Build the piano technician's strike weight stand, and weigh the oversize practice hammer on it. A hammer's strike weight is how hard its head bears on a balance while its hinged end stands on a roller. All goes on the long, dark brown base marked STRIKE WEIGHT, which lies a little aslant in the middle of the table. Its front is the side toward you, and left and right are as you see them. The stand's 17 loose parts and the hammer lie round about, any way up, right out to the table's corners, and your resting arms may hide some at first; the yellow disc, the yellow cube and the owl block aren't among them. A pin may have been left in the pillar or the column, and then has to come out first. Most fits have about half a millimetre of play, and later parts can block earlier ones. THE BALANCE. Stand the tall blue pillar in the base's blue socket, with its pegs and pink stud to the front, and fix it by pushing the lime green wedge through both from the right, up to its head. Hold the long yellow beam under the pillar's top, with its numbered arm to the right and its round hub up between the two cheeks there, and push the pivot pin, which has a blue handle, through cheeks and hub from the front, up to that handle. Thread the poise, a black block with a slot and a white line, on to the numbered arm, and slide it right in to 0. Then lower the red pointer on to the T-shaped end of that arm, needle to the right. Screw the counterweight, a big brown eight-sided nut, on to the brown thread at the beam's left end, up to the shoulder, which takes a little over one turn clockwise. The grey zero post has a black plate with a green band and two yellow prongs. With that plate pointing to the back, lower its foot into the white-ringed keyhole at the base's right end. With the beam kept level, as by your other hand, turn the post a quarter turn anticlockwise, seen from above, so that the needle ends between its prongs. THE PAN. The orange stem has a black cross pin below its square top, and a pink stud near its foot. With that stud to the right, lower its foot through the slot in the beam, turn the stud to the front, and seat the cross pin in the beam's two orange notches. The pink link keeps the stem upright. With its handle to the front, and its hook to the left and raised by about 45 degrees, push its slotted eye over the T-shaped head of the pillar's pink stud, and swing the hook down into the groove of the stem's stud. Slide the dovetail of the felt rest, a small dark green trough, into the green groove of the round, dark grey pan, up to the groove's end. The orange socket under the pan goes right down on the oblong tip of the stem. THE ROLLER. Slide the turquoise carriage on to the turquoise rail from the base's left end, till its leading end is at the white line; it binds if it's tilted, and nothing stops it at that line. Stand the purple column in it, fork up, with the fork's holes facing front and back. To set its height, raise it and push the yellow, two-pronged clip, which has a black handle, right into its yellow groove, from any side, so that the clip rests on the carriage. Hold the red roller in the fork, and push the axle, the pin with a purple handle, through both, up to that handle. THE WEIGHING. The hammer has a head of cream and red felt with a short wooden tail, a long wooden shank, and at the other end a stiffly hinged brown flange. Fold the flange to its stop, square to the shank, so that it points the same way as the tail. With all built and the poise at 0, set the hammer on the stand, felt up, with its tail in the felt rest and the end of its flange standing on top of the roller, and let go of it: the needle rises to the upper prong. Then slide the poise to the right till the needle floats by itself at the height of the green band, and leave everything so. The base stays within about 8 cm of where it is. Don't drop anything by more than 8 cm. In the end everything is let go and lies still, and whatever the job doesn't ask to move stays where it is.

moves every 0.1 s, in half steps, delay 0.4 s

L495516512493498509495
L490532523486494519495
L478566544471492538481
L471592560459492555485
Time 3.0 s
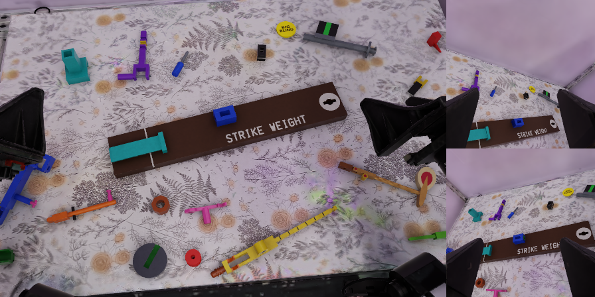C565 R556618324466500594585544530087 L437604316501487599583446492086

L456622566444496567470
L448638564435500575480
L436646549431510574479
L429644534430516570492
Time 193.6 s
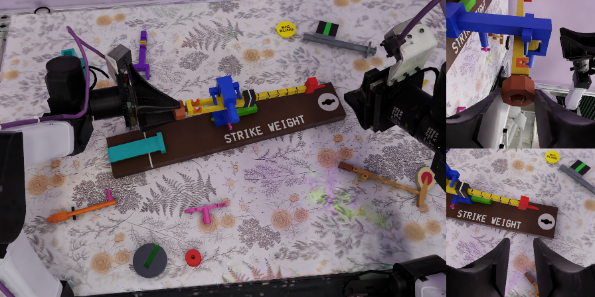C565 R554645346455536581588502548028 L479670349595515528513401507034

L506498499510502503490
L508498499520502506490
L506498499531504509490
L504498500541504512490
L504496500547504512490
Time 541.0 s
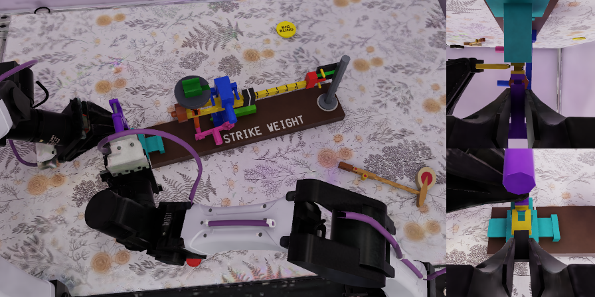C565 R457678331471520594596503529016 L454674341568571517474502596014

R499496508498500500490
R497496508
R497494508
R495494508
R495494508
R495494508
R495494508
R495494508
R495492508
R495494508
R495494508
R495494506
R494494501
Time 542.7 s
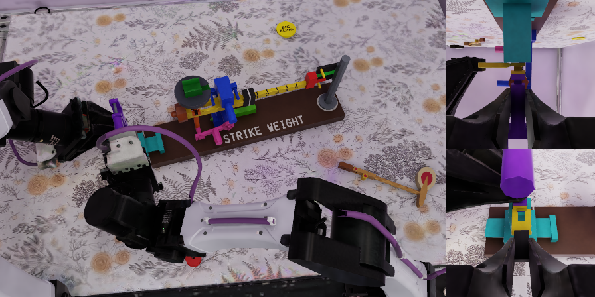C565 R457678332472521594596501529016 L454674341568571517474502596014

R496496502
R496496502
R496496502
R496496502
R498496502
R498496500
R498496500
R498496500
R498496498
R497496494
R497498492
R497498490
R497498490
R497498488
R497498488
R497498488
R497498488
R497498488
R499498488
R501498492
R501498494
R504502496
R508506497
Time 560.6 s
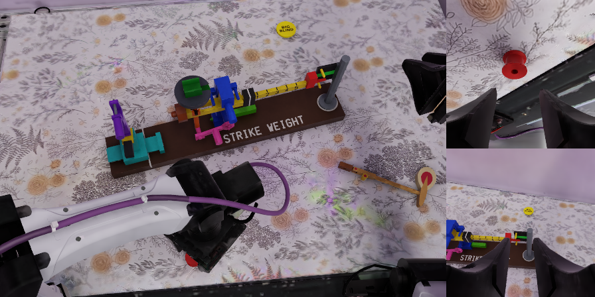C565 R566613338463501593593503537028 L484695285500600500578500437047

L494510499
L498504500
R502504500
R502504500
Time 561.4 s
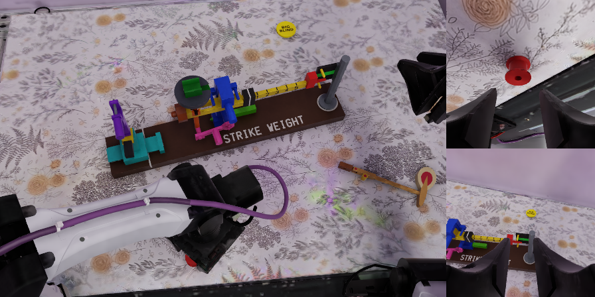C565 R565614338460499592592501540028 L483697286499600502577502437047

L500524500
L502528500
L504530502
L506526503
L506522503
L506518503
L506516503
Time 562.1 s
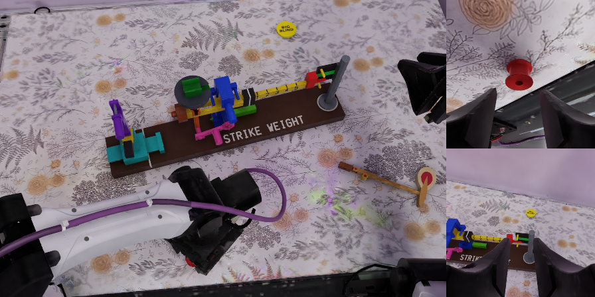C565 R565614338460499592592501540028 L482700285498600502577502437047

L506516503
L504516502
L504516502
L504512502
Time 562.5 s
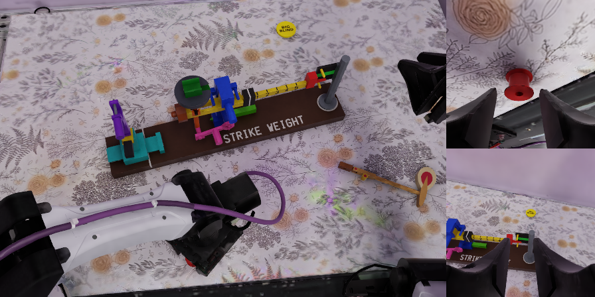C565 R565614338460499592592501540028 L482703285499600502577502437047

L504508502
L504504502
hold
hold
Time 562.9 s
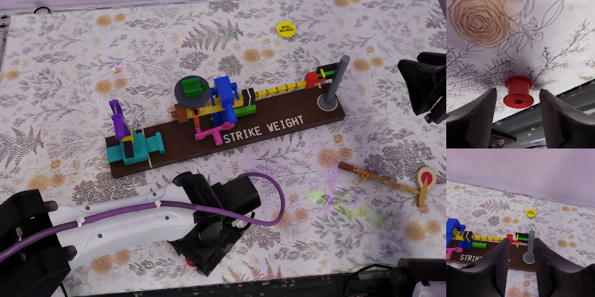C565 R565614338460499592592501540028 L482705285499600502577502437047

hold
L500498500500500500460
L500498500500500500460
L500498500500500500464
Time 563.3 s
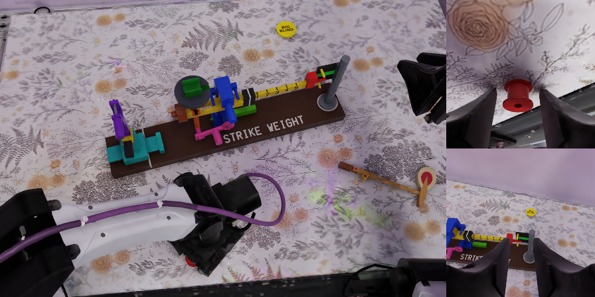C565 R565615338460500592592501540028 L483706286499600502577502437047

L500498500500500500472
L500498500500500500472
L500498500500500500472
hold
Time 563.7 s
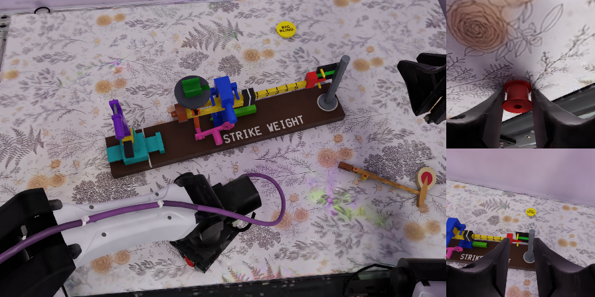C565 R565615338460500592592501540028 L483706285499600502577502437029

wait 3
L500478500
L500456500
L504416504500494496490
L513378511503488490490
L522338524506474478490
L524318528505460470490
R487500515504498502500 L519310538501442464490
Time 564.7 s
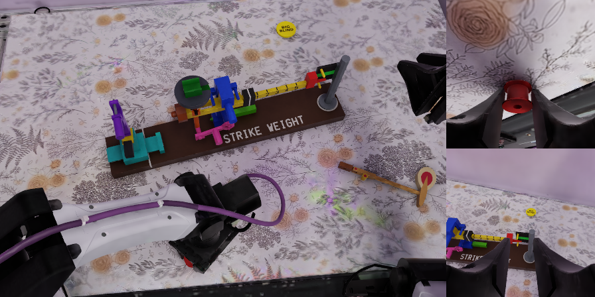C565 R565615338460500592592501540028 L482705285497600501577503437029

R473502530506498505500 L517310540498430458490
R441504551511494509506 L522316550494420449490
R420502567519494516506 L527320559493414441490
R402500568522496524508 L531326577492410431490
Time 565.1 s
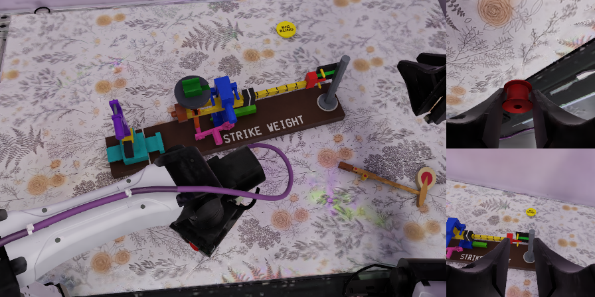C565 R565615338460500592592502540028 L487684290508599506583497444029

R396492561527500530500 L534330593493408423490
R390478541531500539506 L532340613495410415490
R387474524530502545500 L535342629500414410490
R390466496530502553500 L530354639506422408490
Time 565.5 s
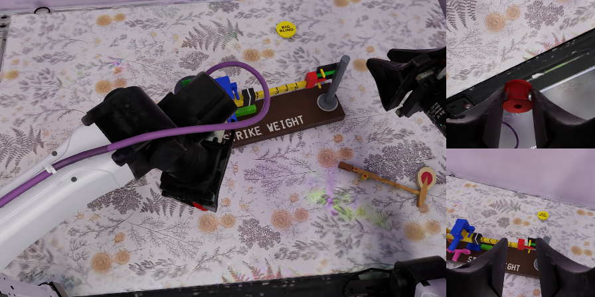C565 R554620344453499588588503547034 L491658301528595515594476477029

R391468481525500558500 L526356645510430407490
R399476457519498562500 L514376638516442411490
R405480444514498565500 L505396627517452417490
R416480432508496569500 L497436602516464429490
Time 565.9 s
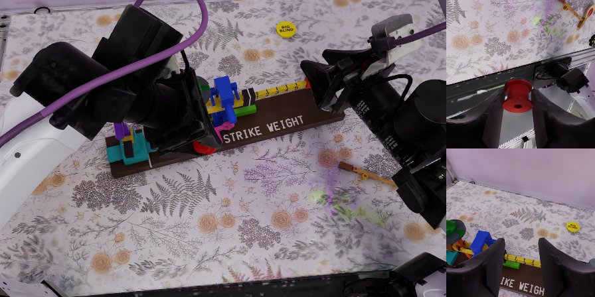C565 R533629350446492584583509554040 L494641319546584530583448521029

R422478427504494571500 L497456586519472437490
R446458471501500560500 L501466558520482450490
R465440513502504550500 L503462538522490460490
R485430539503508538500 L508444523525496470490
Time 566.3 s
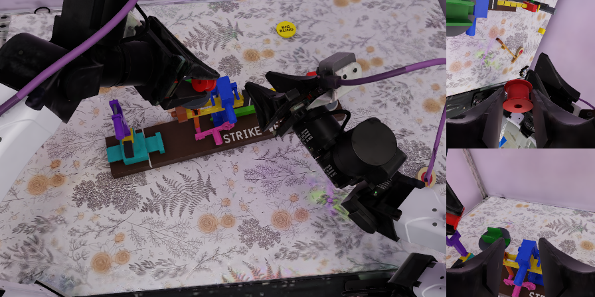C565 R512635343443478579576522561040 L494632339557566549550425542029

R490420543505508533500 L507436513524500476490
R496434524506504525500 L505436506522502482490
R497454512504502518500 L504442502517502483490
R499468506503502512500 L502450500515502485490
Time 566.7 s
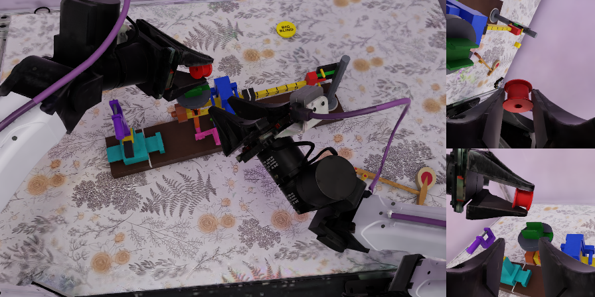C565 R500639337444470577568536563040 L493638348561557556532418548029

R498470504501502512500 L500452498513502487490
R500470504501502510500 L500458498513502489490
R500470504503502512500 L500470498509500493490
R500474504501500510500 L502486500504500496490
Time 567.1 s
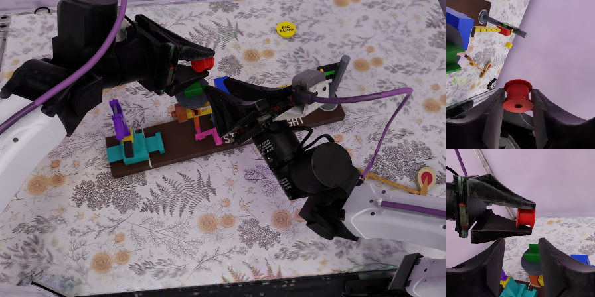C565 R499633341448465578567540563040 L494635350563552558529415544029

R500484502501500506500
R500494500 L502510502
L500510502
L500510502
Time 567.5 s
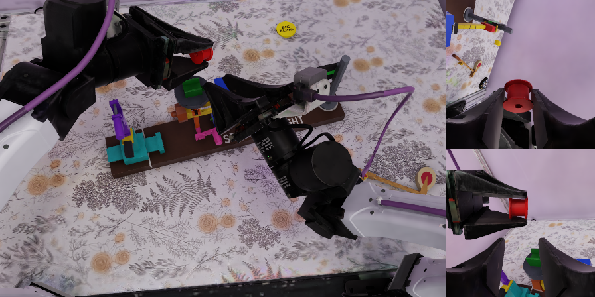C565 R499631342450463578566542563040 L494629349566545561524411539029

L500508502
L500508502
L500508502
L500508502
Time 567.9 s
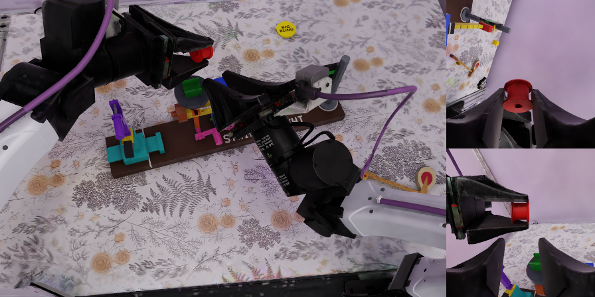C565 R499630342450461578565543563040 L494628350566544561524411539029

L500508502
L500508502
R493492513 L500508502
R486482527 L500508502
R481478532502498498500 L500506502
R479488528 L500506500
R476502518499494494500
R475510512497494492500
R477508510497494494500
R479508510497494494500
R481508510499494494500
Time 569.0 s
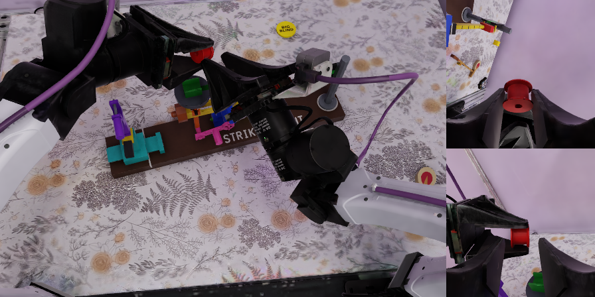C565 R498625347454458578565544562040 L494629350566545561524411539029

R481508510497494494500
R484510505497494494500
R486508503499494494500
R488508501499494494500
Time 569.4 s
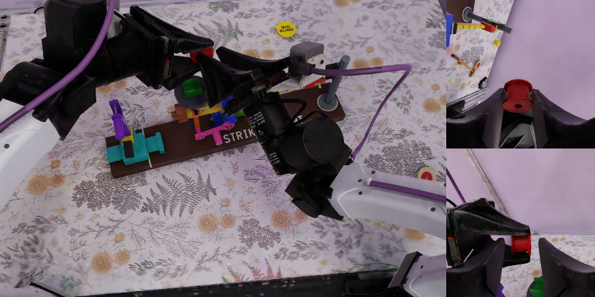C565 R496624349454458578565544562040 L494629350566545560524411540029

R488508499499494494500
R490508499499496494500
R490508499498496496500
R490508499498496496460
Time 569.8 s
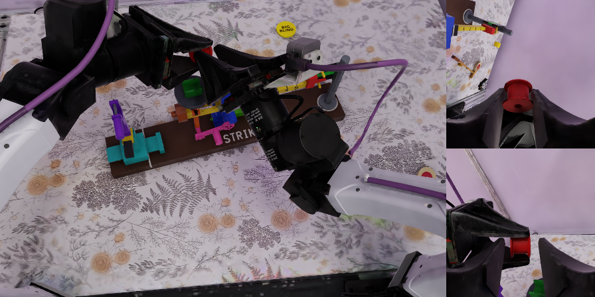C565 R496624350453459578565544562040 L493629350565545561524411540029

R492508499498496496460
R496506500498498498474
R496504498498498498479
R496504498498498498479
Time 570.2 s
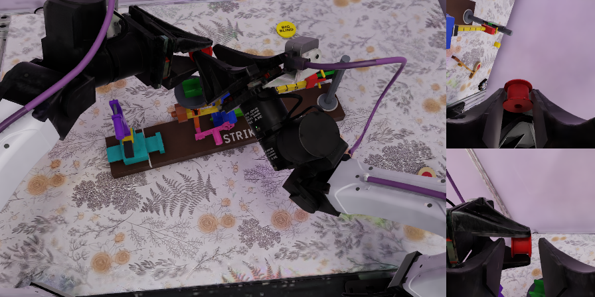C565 R495624350452460578565543563033 L493629350565545561524411540029

R496504498500498498479
R498504498
R498504498
R498504498
